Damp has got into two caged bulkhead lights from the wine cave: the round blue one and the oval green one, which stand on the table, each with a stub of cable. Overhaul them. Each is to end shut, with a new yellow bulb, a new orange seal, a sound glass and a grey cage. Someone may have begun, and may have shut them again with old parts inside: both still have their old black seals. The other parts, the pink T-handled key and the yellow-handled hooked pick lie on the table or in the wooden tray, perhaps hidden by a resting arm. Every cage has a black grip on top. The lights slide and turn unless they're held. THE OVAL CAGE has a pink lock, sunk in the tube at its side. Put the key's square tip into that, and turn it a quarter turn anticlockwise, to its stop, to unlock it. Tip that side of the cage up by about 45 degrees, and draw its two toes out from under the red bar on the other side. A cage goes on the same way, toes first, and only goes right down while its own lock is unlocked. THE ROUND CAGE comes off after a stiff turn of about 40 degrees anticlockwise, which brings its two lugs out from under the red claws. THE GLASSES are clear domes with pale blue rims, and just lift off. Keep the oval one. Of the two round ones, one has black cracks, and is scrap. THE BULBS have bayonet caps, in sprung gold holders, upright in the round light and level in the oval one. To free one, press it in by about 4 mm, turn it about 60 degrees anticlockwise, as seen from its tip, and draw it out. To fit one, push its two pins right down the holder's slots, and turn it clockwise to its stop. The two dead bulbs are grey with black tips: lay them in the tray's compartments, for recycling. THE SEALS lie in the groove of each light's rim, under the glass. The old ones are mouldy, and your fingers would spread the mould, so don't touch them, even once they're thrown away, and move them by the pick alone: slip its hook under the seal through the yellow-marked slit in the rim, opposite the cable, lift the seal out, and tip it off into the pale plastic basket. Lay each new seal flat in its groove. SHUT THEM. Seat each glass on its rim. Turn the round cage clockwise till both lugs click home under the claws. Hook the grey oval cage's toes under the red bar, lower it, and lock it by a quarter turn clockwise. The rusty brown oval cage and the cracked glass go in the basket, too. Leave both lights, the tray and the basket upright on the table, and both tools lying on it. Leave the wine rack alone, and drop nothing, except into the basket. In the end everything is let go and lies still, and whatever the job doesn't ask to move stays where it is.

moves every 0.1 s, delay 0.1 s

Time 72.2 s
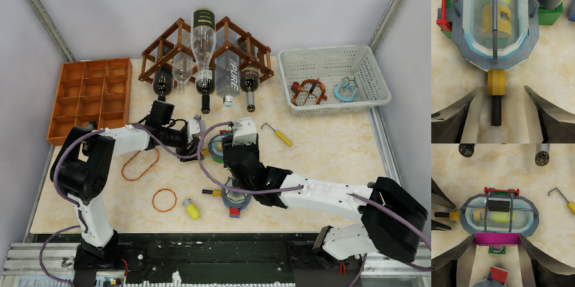C561 R510706361485537592599500517046 L484736370583555507511495401045

L505474510505502494500
L505476509505502494500
L504480504504502495500
L504484500503502496500
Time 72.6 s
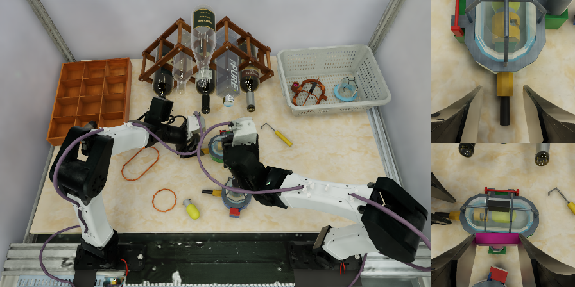C561 R510706361485537592599500517046 L485733373584553508511497401045

L504487499502502497500
L503492499
L501499499
L500502499
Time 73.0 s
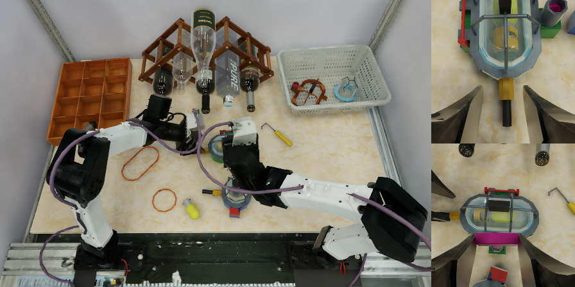C561 R510706361485537592599500517046 L486729373586550508509500400045

L500503499
L499503499
L499503499
L500503499
L500503499
L500503499
L499503500
L499503500
L499503500
L499503500
L499502500
L499502500
L502510498
L503517498499498500500
L503518498
L502523498
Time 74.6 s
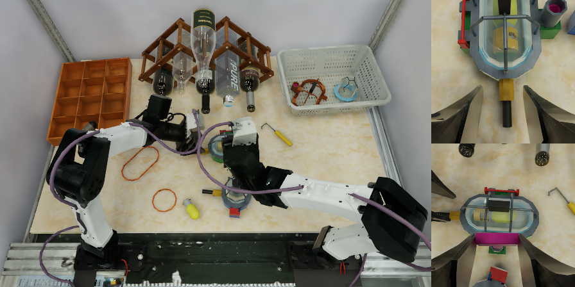C561 R510706361485537592599500517046 L486730373587549508509500400045

L502522499
L502520499
L502519499
L502517499
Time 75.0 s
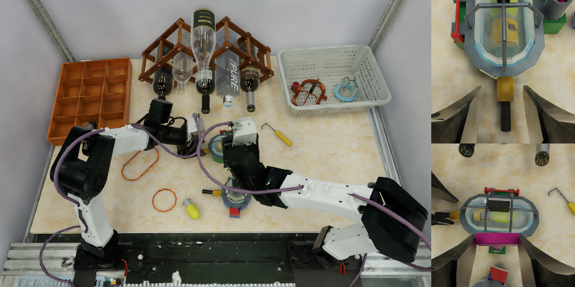C561 R510706361485537592599500517046 L486734373587549509510500400045

L502516499
L501516498
L501516498
L501517498
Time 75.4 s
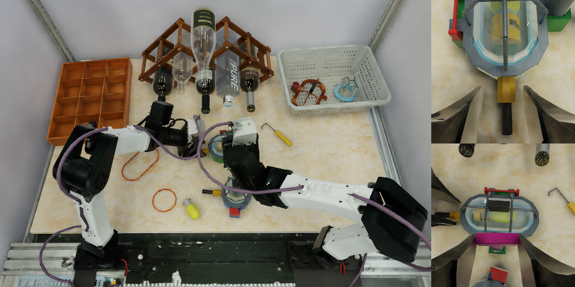C561 R510706361485537592599500517046 L486736373587549509510501400045

L501515498
L501512497
L500510497
L500509497
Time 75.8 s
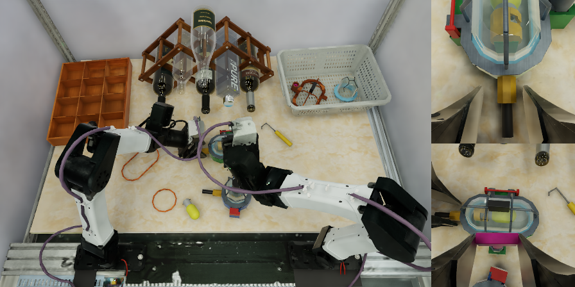C561 R510706361485537592599500517045 L486738373587549509510501400045

L500509497498499502460
L500509497498499502460
L500508497498499501466
L500507498499499501481
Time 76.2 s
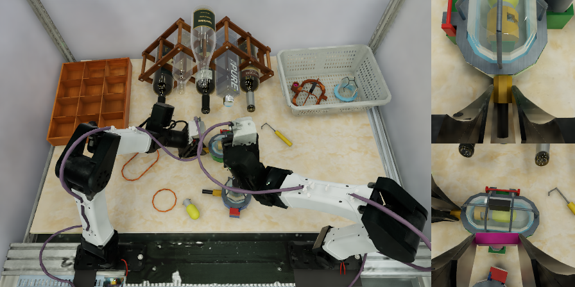C561 R510706361485537592599500517045 L486738373587549509510500400020

L500507498499499501481
L499507498499499502481
L499507498
L499507498
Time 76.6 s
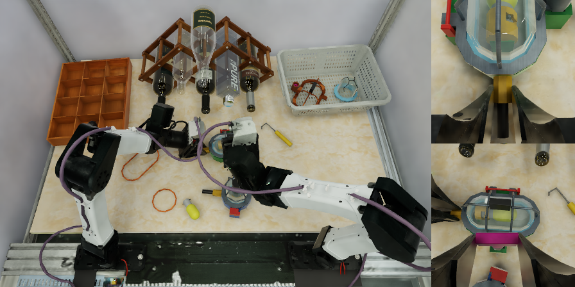C561 R510706361485537592599500517045 L487738373587548509510500401020

L499507498
L499507498
L499507498
L499507498
L499507498
L499507498
R499502503501503500490 L499507498
R498504506501506500490 L499507498
R499504506501506500490 L499507498
R498506507501507500490 L499507498
R498508506501507501490 L499507498
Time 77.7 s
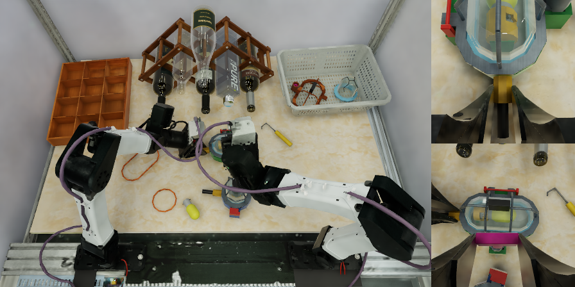C561 R510707362487537592599498515045 L487738373587548509511500401020

R498505505502506502490 L499507498
R497506504502505502490 L499507498
R498506503502504502490 L499507498
R498507503502503502490 L499507498
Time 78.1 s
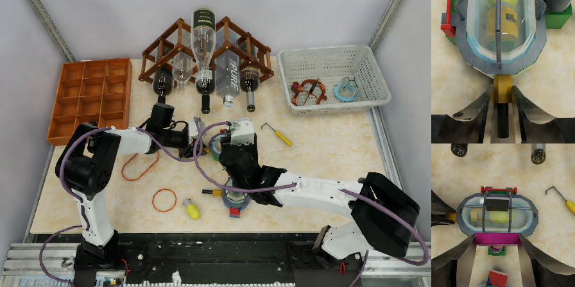C561 R510708363490537592599498512045 L487738373587548509511500401020

R499508502501503501490 L499507498
R500508501 L498507498
R501509500 L498507498
R501509500 L498507498
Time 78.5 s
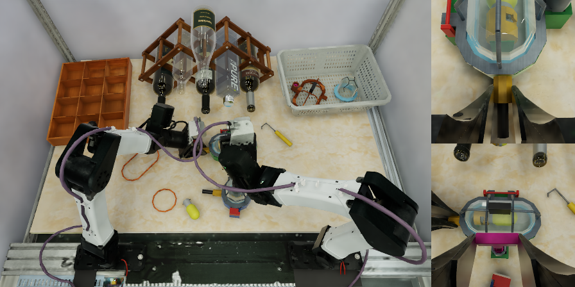C561 R509707363489536593599500512045 L487738373587548509511500401020

R501509500 L499507498
R502509499 L498507498
R502506499 L498507498
R502503499 L499507498
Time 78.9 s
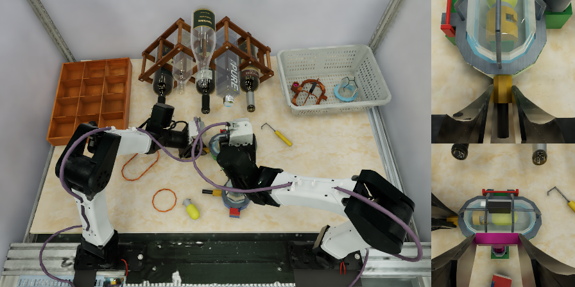C561 R509709364491536593600499510045 L487738373587548509511500401020

R502502499 L499507498
R501502499 L499507498
R501502499 L498507498
L498507498
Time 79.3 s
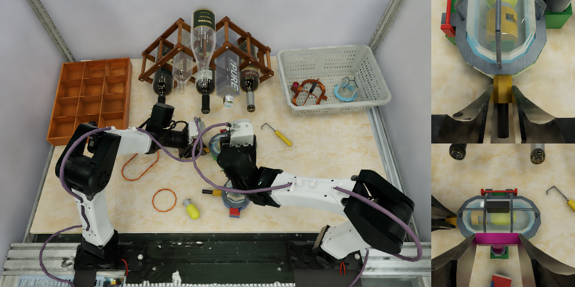C561 R509709363492535593600500509045 L487738373587548509511500401020

L499507498
L499507498
R500502500 L498507498
R500504500 L498507498
R499506500 L498507498
R499506500 L498507498
R498505500 L498507498
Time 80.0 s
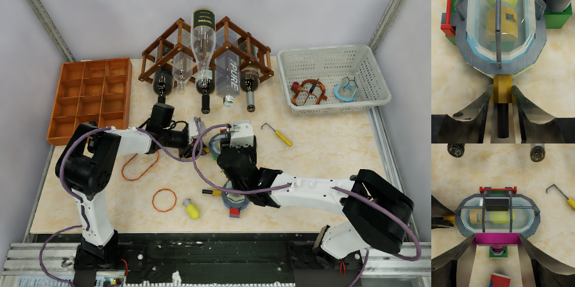C561 R510711363492536593600499509045 L487738373587548509511500401020

R498504500 L498507498
R499503500 L499507498
R499503500 L498507498
R499502500 L498507498
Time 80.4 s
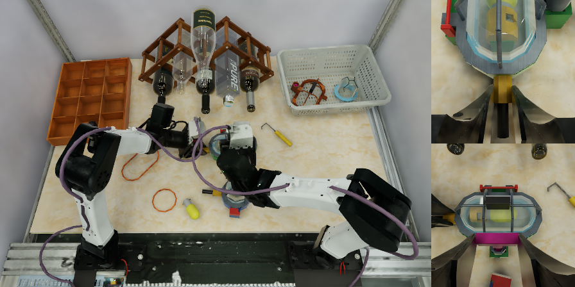C561 R509712363492536593600499509045 L487738373587548509511500401020

R499503500 L498507498
R499504500 L498507498
R499505500 L499507498
R499504501 L498507498
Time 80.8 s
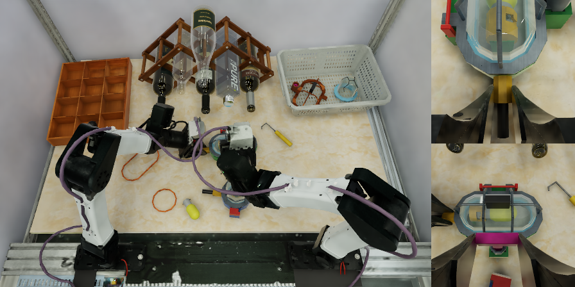C561 R509713363492536593600499509045 L487738373587548509511500401020

R499502501 L498507498
L498507498
L498507498
L498507498
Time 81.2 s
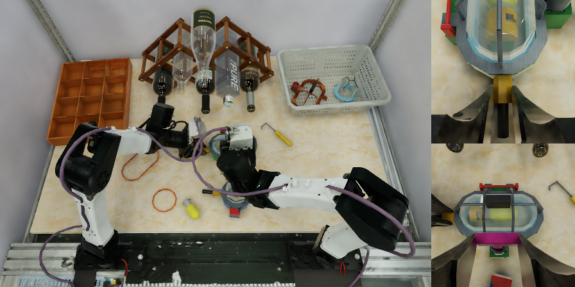C561 R509713363492535593600499509045 L487738373587548509511500401020

L498507498
L498507498
L498507498
R500501500500492500490 L498507498
R499501500500484499490 L498507498
R498500499500476499490 L498507498
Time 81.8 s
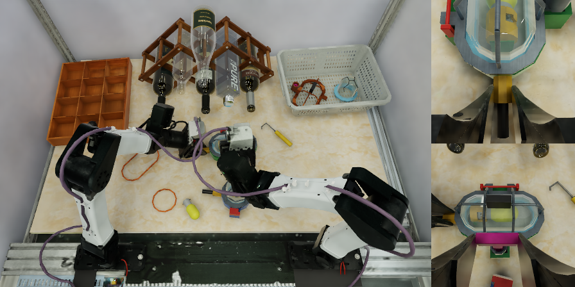C561 R509713363490534593599500510045 L487738373587548509511500401020

R497500498499471498490 L499507498
R494501497499469496490 L498507498
R493501496500467495490 L498507498
R493501495500466495490 L498507498
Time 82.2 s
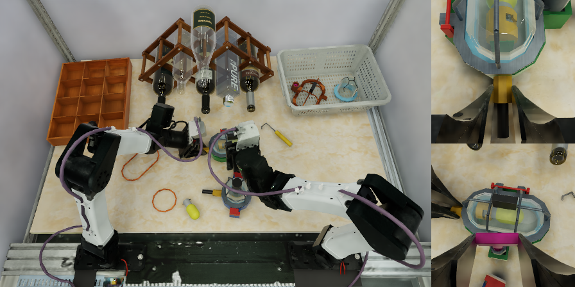C561 R509713364470534589595502531045 L487738373587548509511500401020

R493501495500466496490 L498507498
R493501494501466496490 L498507498
R493502493501466496490 L498507498
R493502492502465496490 L498507498
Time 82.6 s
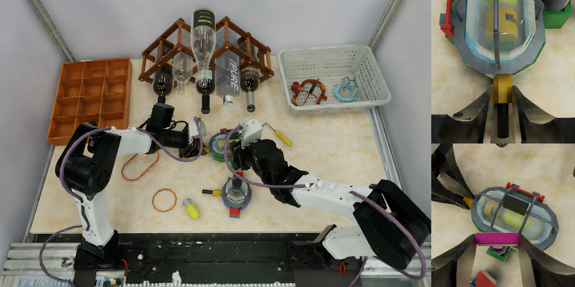C561 R509713364448536578584503555045 L487738373587548510511500401020

R493501491502465496490 L499507498
R493502491502465496490 L499506498
R493501491502465496490 L499507497
R493501491501465496490 L499506497
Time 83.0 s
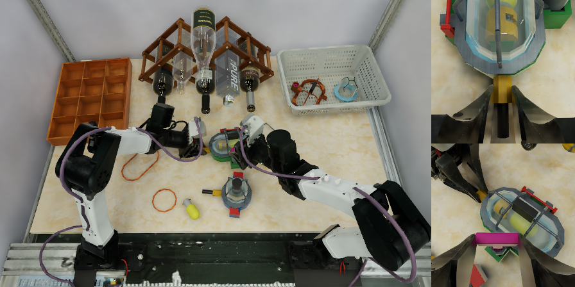C561 R509713364429535561566502575045 L487738373587548510511500401020

R493501491501465496490 L499506497
R493501490501465497490 L499507497
R494501490502465498490 L499507497
R495501490502465498490 L499507497
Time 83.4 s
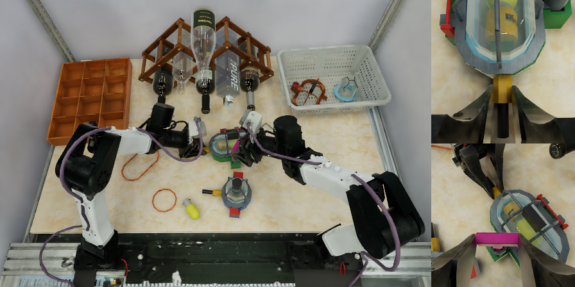C561 R508713363415536539543502590045 L487738373587548510511500401020

R496501490502466498490 L499506498
R497501490502466498490 L499507497
R499500490503467499490 L499507497
R501500490503467500490 L499506497
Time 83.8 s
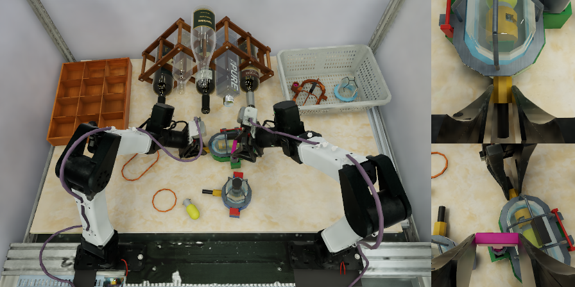C561 R506713363408537513515503599045 L487738373587548510511500401020

R502500490503468500490 L499507497
R503500490504468501490 L499507497
R503500490504469501490 L499507497
R504500490505477502490 L499506497
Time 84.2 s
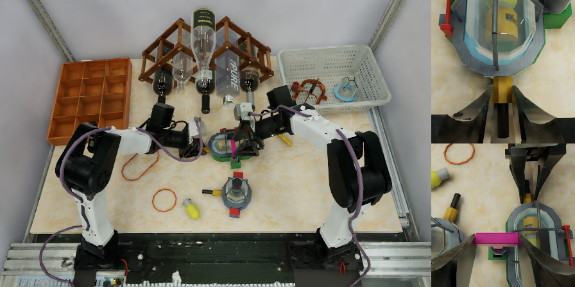C561 R506713363409538486487506599045 L487738373587548510511500401020

R504499490506484503490 L499506497
R505499491506491503490 L499507497
R504499493503494502490 L499506498
R503499496501497501490 L499506497
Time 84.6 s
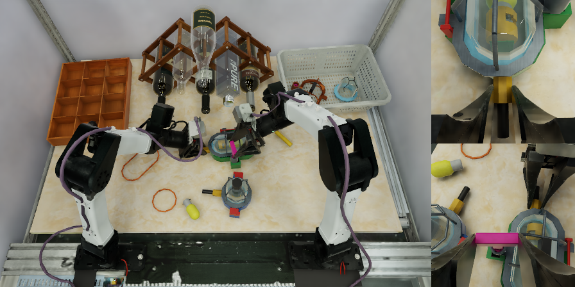C561 R506713361411538474473500596045 L487738373587548510511500401020

R502499497 L499506497
R502499497 L499507497
R502499498 L499506497
R501499498 L499507497
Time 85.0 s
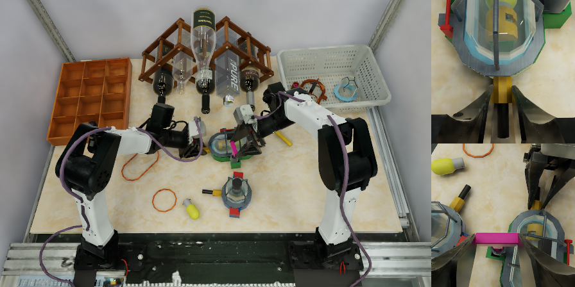C561 R506713361411537473470498596045 L487738373587548510511500401020

R501499498 L499507498
R500499498 L499507497
R500499498 L499506497
R500499498 L499506498
